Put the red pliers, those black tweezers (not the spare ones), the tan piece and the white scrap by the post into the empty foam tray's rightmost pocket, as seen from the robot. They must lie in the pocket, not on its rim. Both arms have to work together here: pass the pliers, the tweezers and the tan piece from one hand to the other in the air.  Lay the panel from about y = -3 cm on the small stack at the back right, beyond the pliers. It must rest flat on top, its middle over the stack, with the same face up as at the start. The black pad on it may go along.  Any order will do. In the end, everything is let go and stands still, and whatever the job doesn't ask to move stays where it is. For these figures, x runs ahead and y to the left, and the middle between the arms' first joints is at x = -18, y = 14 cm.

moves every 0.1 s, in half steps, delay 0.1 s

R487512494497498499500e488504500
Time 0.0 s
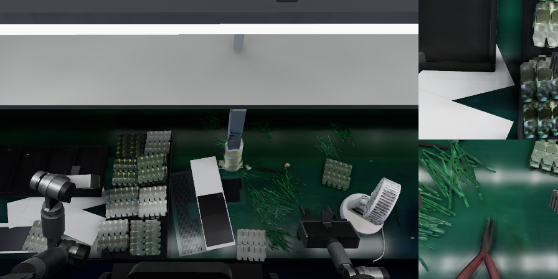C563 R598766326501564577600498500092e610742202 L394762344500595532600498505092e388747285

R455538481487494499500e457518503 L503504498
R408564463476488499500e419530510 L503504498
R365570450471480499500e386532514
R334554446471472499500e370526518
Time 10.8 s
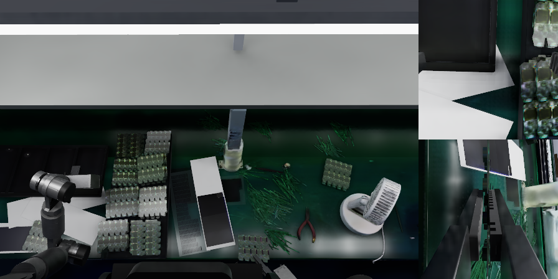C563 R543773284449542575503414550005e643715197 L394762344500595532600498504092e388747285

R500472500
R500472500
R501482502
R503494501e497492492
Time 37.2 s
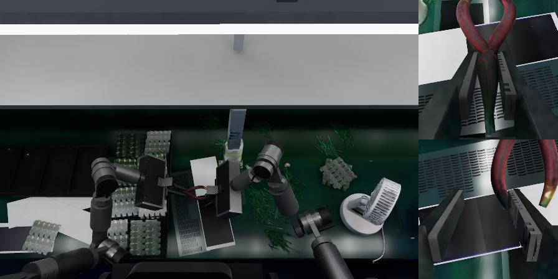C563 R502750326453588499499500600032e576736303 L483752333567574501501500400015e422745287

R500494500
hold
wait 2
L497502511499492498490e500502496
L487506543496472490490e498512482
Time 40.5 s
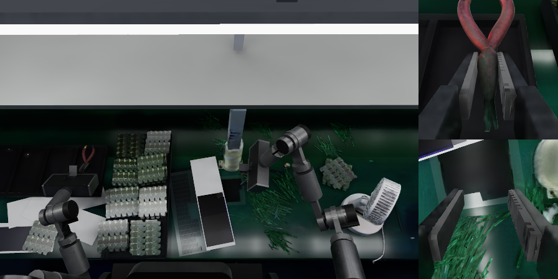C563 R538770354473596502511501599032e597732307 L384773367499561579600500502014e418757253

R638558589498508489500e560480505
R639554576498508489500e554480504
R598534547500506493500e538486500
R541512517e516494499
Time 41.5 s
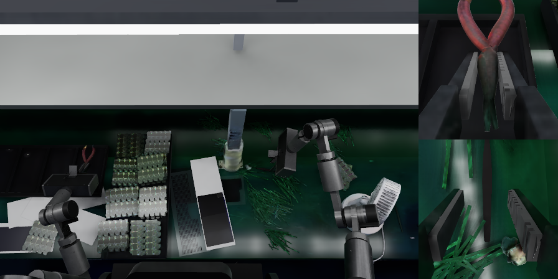C563 R566781370480598504516500599032e607729307 L384773368499561579600500502014e419757252

R500518500 L502528499
R500518500 L502528499
R501518502 L500528500
R501518502 L499530498
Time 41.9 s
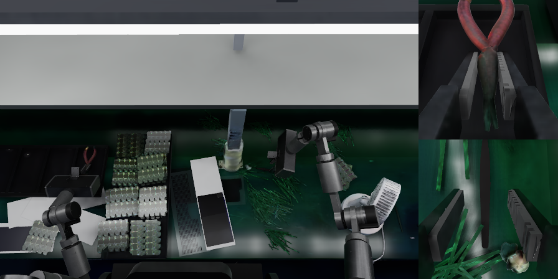C563 R566784370480598504516500599032e607730307 L384779368498561579600500502014e419757250

R500514500e487512494 L500524500
R500520500e483514492 L500520500
R499528498 L500522500
R501522497 L500518500
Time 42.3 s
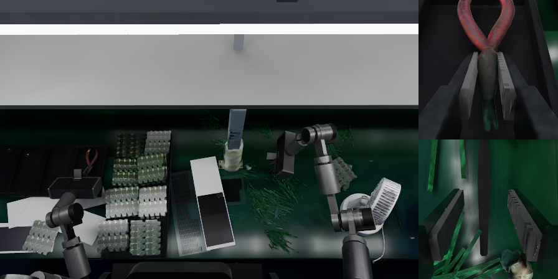C563 R566789370480598504516500599032e605732305 L384784368499561579600500502014e419757248

R500512500 L502512499
R500510500 L502508499
R500508500500500500468 L500506500500500500514
R500502500500500500468 L500502500500500500514
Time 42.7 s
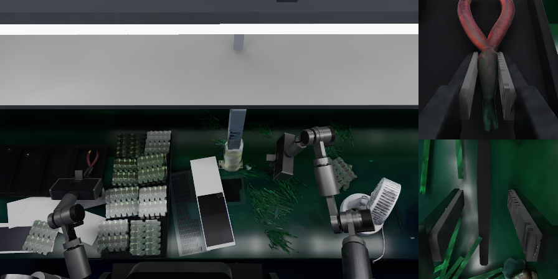C563 R566791370480598503516500599022e605733305 L384786368498561579600500502017e419757247

R500500500500500500478 L500500500500500500510
R500500500500500500491
R501500502500500500492
R500500500500500500492
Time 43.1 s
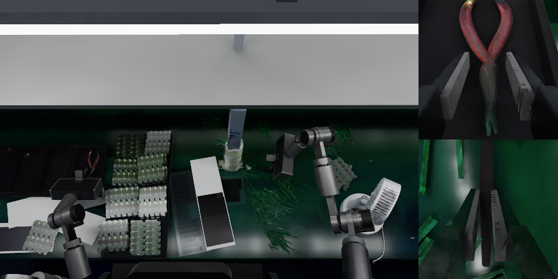C563 R566791370480598503516500599008e605733305 L384786368498561579600500502027e419757247

R500500500500500500492
R500498504 L500498500
R501496509 L500494500
R501486506 L501484497
R502474503 L500476496
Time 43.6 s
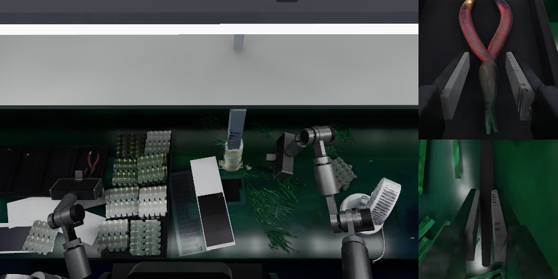C563 R566791371480598503516500599008e605732305 L384785367499561579600500502027e419757247

R501480502 L501482497
R499482503e486500504 L499480498
R500480500e486500504 L499474498
R497480499 L500470500
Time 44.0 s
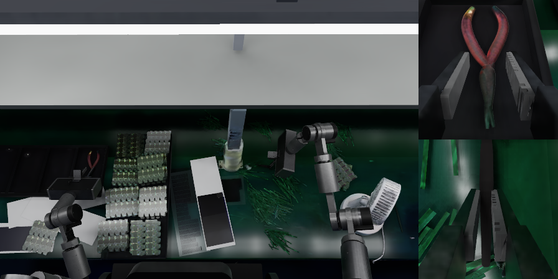C563 R566786372480598504516500599008e604731306 L384780367499561579600500502027e419757249

R500480500 L500472500
R499480498 L500472500
R499478498 L500470500
R500482500 L500476500
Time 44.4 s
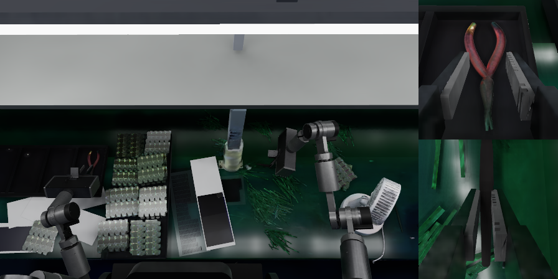C563 R566782371480598503516500599008e603730307 L384774366499561579600500502027e419757251

R501492502 L498488501
hold
hold
hold
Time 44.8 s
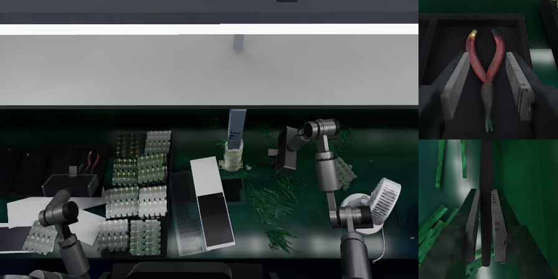C563 R565781371480598503516500599008e601731307 L384773367499561579600500502027e419757252

R478490490499498503493e491502501
R423468468501494509493e470510497
R367442434502488515493e448520492
R345426406503484520493e433524487
R355422392501484521493e430524482
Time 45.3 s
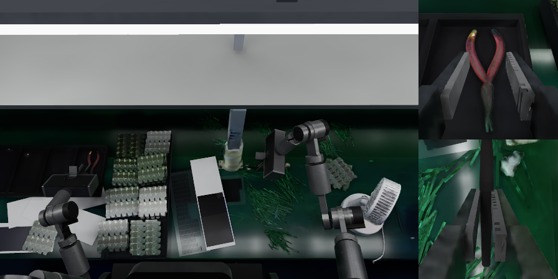C563 R542769359470595503509500600008e595733306 L384773367499561579600500502027e419757252

R388434400501488516493e440518483
R433458434502492511493e460512489
R474484474e484504493
R495498496
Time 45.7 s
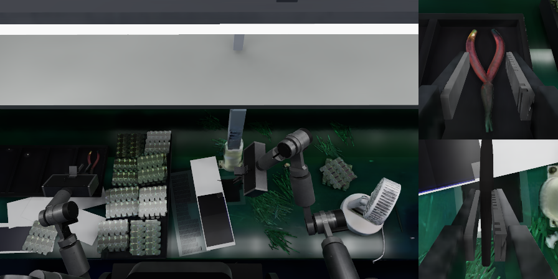C563 R526760345462592502503499600008e585736304 L384773367499561579600500502027e419757252

hold
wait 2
R447502472500498504493e468510487
R347496414500494514493e411526459
R327486393498490520493e397526449
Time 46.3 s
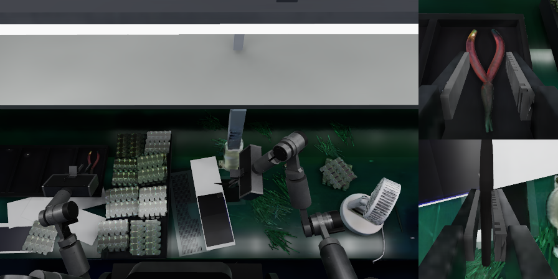C563 R512760337458591501502500600008e580738301 L384773367499561579600500502027e419757252

R411488440499494513493e446512470
R480498487
hold
hold
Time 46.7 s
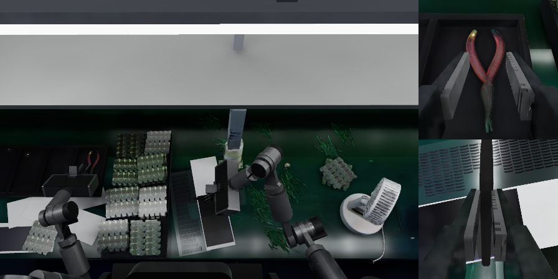C563 R501758329453588499499500600008e570740296 L384773367499561579600500502027e419757254

hold
L523498507501506497500e499500503
L581488525500522493500e499498517
L656472539499542487500e500496538
L721454537499560484500e502492556
L763436513500576486500e504486566
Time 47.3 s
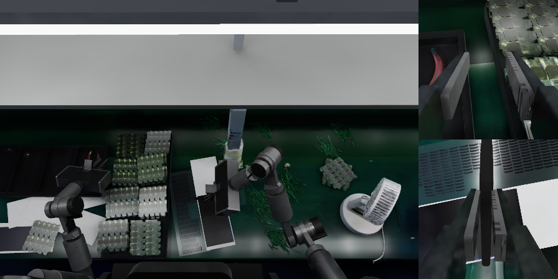C563 R501758329453588499499500600008e570740296 L414767373526561575596491474027e419756261

L782424473500590493500e504482575
L770422426501596502500e506476581
L733432386504598510500e506470578
L685450361503596517500e506468574
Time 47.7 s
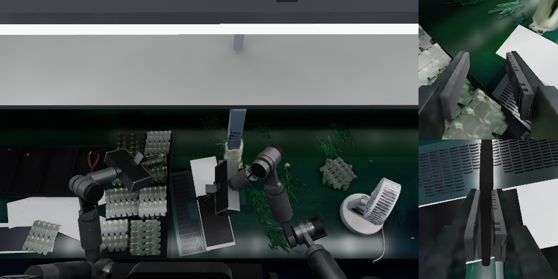C563 R501758329453588499499500600008e570740296 L471752359568561540556491418027e420751275

L630468357505586523500e507466568
L579484373506572525500e506468555
L541496404507554522500e505474542
L519500443504532514500e503484524
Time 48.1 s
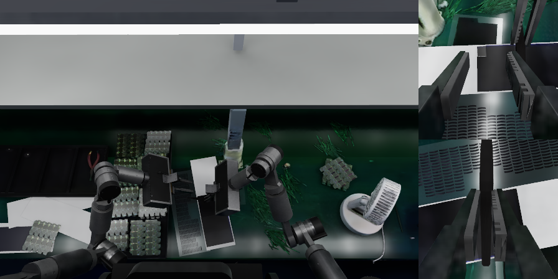C563 R501758329453588499499500600008e570740296 L491748332569572504507499400027e421746287

L506500480501510506500e501494509
hold
hold
hold
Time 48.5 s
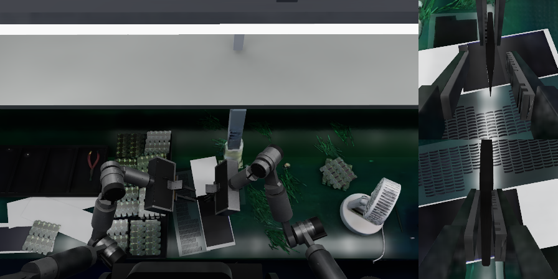C563 R501758329453588499499500600008e570740296 L492749329567574501501500400027e421745288

hold
L502512499
L504522500
L505528497
L507528496
L506526499
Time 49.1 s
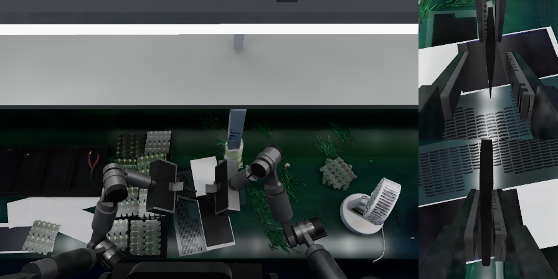C563 R501758329453588499499500600008e570740296 L493753329567574501502500400027e420746286

L506524499
L503514498
L499508498500500500494
L498508501500500500494
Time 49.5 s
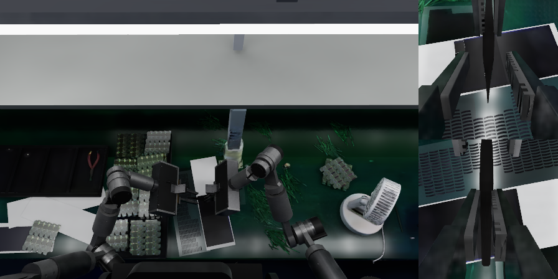C563 R501758329453588499499500600008e570740296 L494757329567574501502500400025e419748284

L500506500500500500475
L500502500500500500477
L500500500500500500487
L500500500500500500494
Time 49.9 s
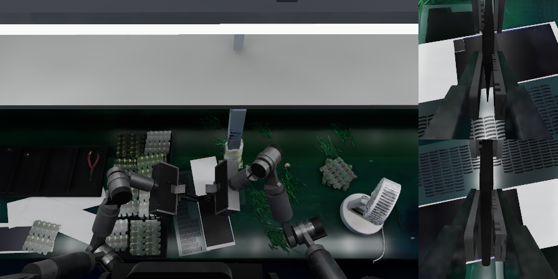C563 R501758329453588499499500600008e570740296 L494757329567574501502500400007e419748284

L500500500500500500494
L500500500500502500494
R500500500500500500514
R500500500500500500512
R500500500500500500507
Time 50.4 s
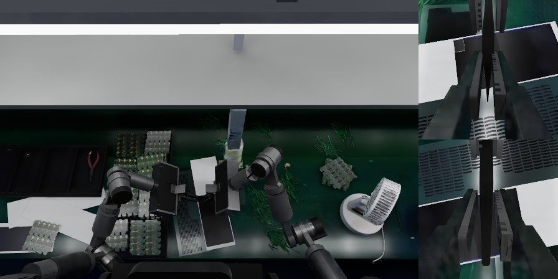C563 R501759329453588499499500600020e570740296 L494757329568574501501500400007e419748284

hold
hold
hold
R502488499500500500511 L493494500
R503476501500500500511 L486488500
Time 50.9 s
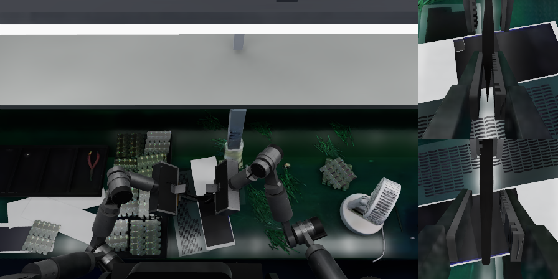C563 R501758330453588499500501600025e570740297 L493757329567574501501500400007e419748284

R503472501500500500505 L484484501
R503470501 L484484501
R503470501 L484484501
R503472501 L484484501
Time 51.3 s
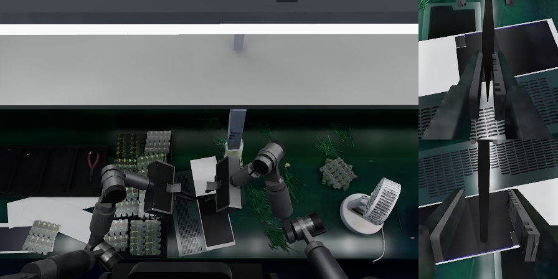C563 R502752330453588499500501600030e569737299 L489754329567574501501500400007e418747286

R502484499 L490492499
R502494499
hold
hold
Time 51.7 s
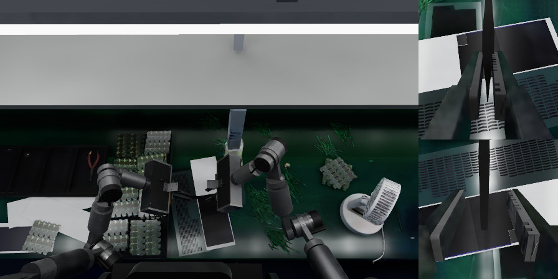C563 R502750330453588499500500600030e568736301 L488753329567574501501500400007e417747286

hold
L498500508499494498494e500502496
L488500533497482492494e497508488
L470504566496464486494e490514476
L445512593494448483494e487520464
L412522612494436483494e484524456
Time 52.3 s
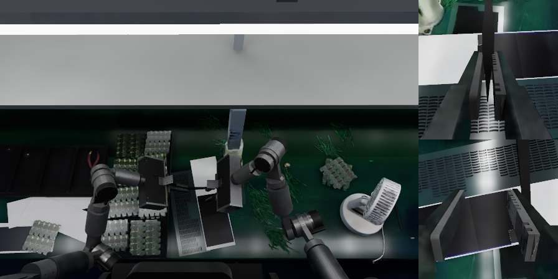C563 R502750330453588499500500600030e568736301 L482753342572568516525496403007e416750281

L371534623494426483494e483526447
L328546621496420486494e482526441
L290556605499416491494e481524436
L260562576501414497494e483522431
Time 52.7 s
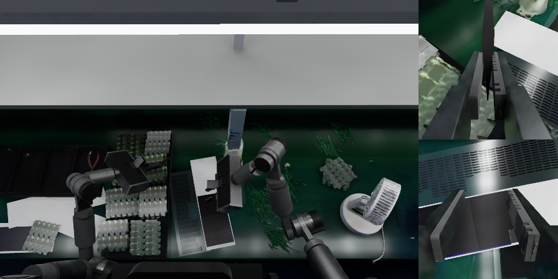C563 R502750330453588499500501600030e568736301 L447762367558561554574489433007e412755270

L243562542502418503494e485518434
L244554509503426508494e486512440
L262542481503436512494e488508446
L299528465501448513494e489506455
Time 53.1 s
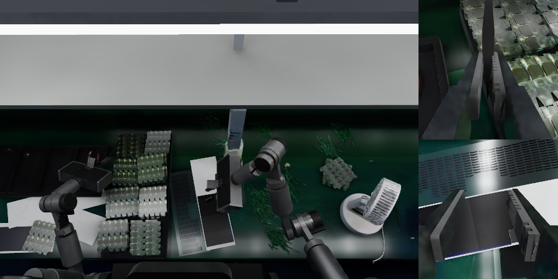C563 R502750330453588499500501600030e568736301 L394773371517561577598494483007e410758258

L350516464500462512494e493504466
L411508475501478509494e496502479
L468504490502492503494e500500488
L496502498
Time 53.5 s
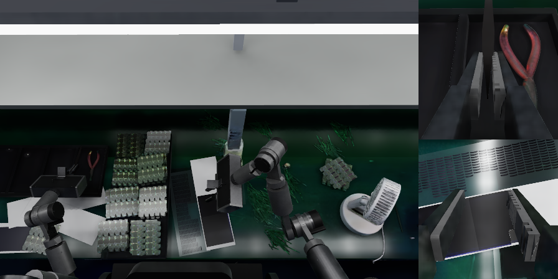C563 R502750330453588499500501600030e568736301 L372775366499561579600500501007e408758252

hold
hold
hold
R516512511504496495500e516498507
R565540540508486483500e558494525
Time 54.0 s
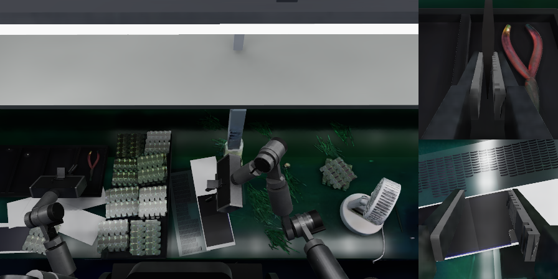C563 R503750330454589499498500600030e573735302 L373775366499561579600500502007e408758252

R626566570508478471500e605484540
R674574587506476468500e639474541
R696564583503480470500e647466531
R679546565500486477500e625466516
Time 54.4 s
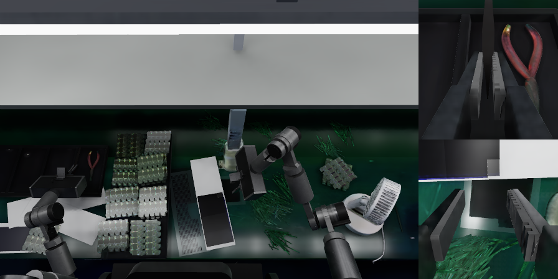C563 R536765345474597497480498598030e592731308 L373775366499561579600500502007e408758252

R620524538499492487500e581474506
R549508514e533488500
R509502504
hold
